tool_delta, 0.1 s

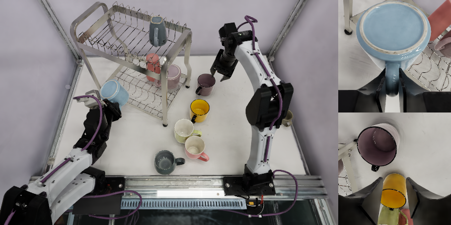R 209 678 577, 2 94 34, 89 14 -44, 39. L -252 692 438, -5 21 98, 93 -35 12, 15. Camera 848, -2 87 50, 100 2 0

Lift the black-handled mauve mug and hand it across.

R508498519490509489501 L527498519496515502485
